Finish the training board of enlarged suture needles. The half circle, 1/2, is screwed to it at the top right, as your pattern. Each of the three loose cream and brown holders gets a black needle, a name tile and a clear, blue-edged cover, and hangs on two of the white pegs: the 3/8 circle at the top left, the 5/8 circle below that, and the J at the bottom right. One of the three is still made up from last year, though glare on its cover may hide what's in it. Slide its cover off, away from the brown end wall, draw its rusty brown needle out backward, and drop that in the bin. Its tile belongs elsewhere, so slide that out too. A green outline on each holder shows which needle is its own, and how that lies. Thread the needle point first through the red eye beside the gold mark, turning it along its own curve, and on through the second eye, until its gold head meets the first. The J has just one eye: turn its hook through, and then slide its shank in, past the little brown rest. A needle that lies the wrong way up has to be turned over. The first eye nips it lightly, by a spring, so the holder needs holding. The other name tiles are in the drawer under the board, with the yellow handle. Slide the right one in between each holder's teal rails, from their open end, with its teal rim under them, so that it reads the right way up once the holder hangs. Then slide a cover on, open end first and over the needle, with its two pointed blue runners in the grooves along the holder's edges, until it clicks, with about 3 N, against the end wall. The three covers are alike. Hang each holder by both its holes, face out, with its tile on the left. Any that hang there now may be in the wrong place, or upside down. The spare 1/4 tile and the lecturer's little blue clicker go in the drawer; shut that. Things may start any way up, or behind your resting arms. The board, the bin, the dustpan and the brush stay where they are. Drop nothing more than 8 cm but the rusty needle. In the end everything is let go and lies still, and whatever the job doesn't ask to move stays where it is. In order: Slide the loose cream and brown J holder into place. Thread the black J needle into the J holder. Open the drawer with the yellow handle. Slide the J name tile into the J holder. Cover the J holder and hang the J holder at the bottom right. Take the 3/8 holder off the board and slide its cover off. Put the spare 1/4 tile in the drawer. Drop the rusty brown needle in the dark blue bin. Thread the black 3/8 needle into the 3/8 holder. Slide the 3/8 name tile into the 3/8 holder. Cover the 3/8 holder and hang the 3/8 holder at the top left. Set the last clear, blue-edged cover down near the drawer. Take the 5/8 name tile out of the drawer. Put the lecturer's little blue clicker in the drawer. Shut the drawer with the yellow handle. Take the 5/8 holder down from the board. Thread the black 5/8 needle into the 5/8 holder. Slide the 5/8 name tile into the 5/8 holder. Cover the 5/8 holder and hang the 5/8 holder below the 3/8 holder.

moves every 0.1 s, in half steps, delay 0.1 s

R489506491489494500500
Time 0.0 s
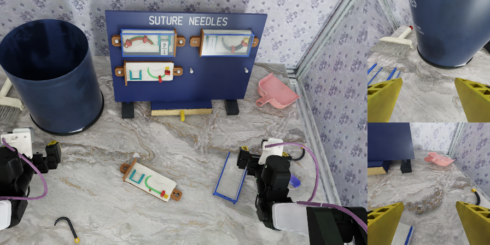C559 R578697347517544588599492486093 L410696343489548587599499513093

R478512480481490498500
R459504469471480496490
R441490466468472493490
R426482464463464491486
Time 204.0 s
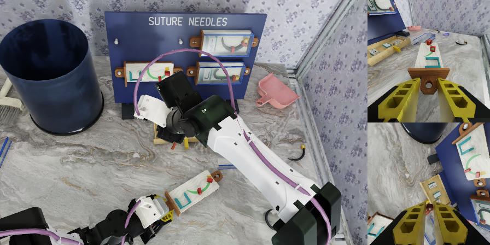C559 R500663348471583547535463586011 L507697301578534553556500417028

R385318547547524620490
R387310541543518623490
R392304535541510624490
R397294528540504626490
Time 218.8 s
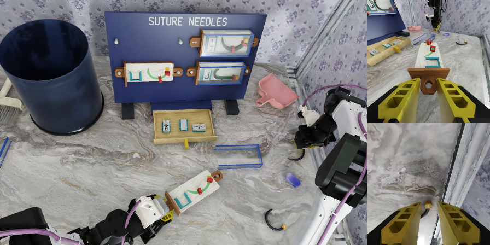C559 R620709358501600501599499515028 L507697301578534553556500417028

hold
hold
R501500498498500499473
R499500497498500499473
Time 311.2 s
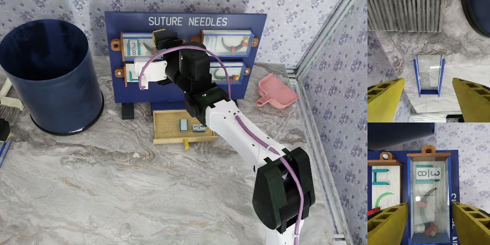C559 R491643393446521582498403524070 L377695344500600498600500493085

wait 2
R501504507
R499504513
R499504513
R498506514
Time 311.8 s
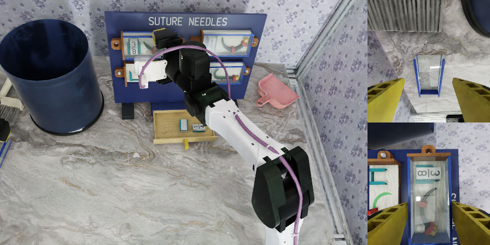C559 R491643395446521582498403523070 L377695344500600498600500493085

R497504512
R497504512
R497504512
R497500512
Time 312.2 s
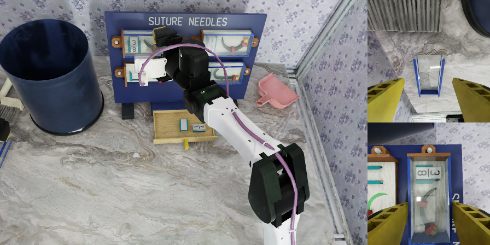C559 R491644397447520582499403523070 L377695344500600498600500493085

R498498506
R500500500
hold
hold
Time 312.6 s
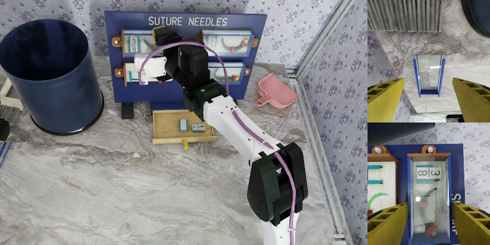C559 R491644398447521582498403524070 L377695344500600498600500493085

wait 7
R500504500
R501506498
R501506498
R501506498
R501506498500500500514
R501506498500500500511
R501506498500500500508
R496514494
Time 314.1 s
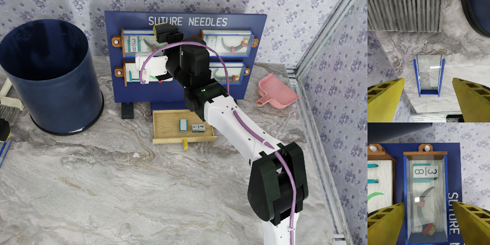C559 R492643398447519583499402522081 L377695344500600498600500493085

R496512494
R496512494494500498500
R499506478
R500498459
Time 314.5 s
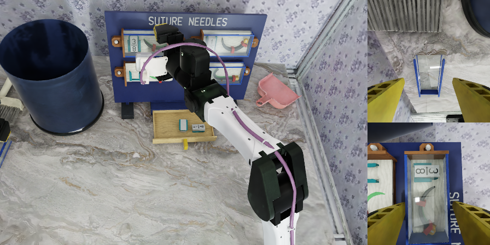C559 R492644398447519582499403522081 L377695344500600498600500493085

R507484431
R514468406
R509466397
R503460401
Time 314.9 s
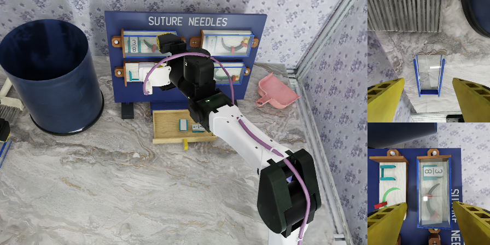C559 R494646389446522581497403524081 L377695344500600498600500493085

R505452426
R510452446503506503500
R511458470502508505500
R510468482500508504500
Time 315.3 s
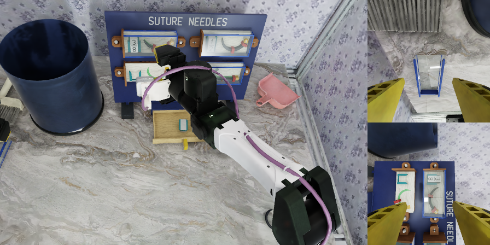C559 R494643378445522580496403524081 L377695344500600498600500493085

R505474487500508504500
R505474487500506504500
R504476486500506504500
R504474486500506504500
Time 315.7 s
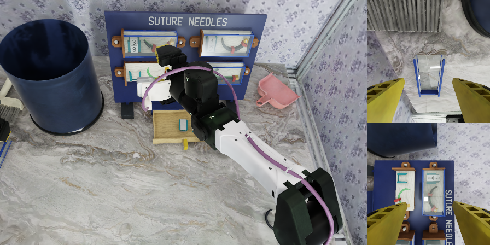C559 R494643378446523581496403525081 L377695344500600498600500493085

R503474488
R503480493
R505494498
R504506502
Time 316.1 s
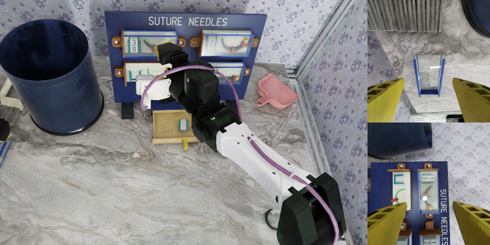C559 R494639376447520582499403523081 L377695344500600498600500493085

R501508503
R499504502
hold
hold
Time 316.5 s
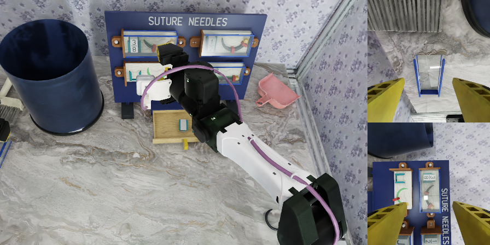C559 R495639376447522582499403525081 L377695344500600498600500493085

hold
hold
L498520504504500502500
L499540508
L500560504
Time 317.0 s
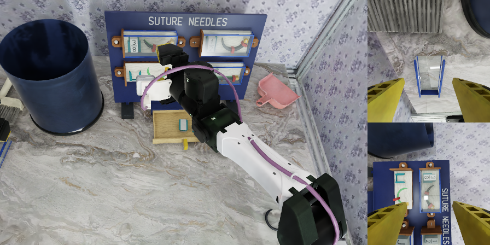C559 R495640376447522582499403525081 L377695345500600499600500493085

L503570499
L503566497
L504556495498500499500
L503536499
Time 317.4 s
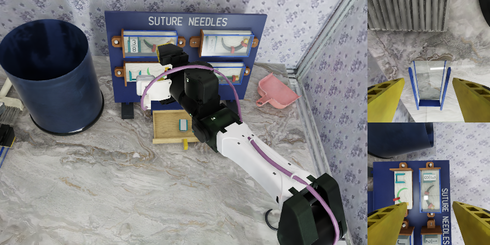C559 R495639376447522582499403525081 L377705344500600499600500493085

L503522499
L504516495
L506514492
L507514490
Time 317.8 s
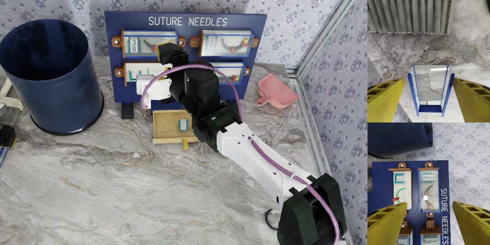C559 R494639376447521582499403524081 L377706345499600501600501493085

L507514490
L506510492
L503506497
L503504499
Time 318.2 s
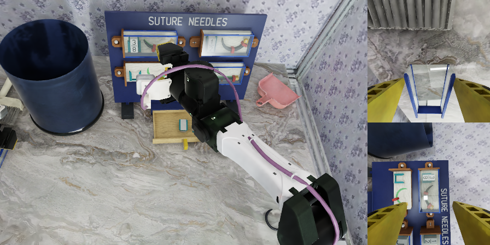C559 R494639376447521582499403524081 L377707344500600499600500493085

hold
hold
hold
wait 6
L500500500500500500472
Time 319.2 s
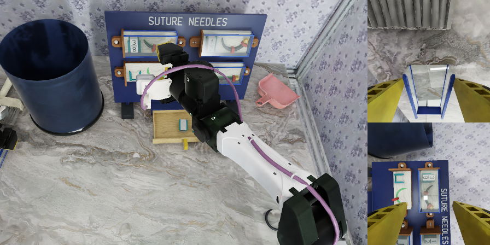C559 R494639376447521582499403524081 L377707344500600499600500492085

L500500500500500500472
L500500500500500500485
L500500500500500500488
L500500500500500500488
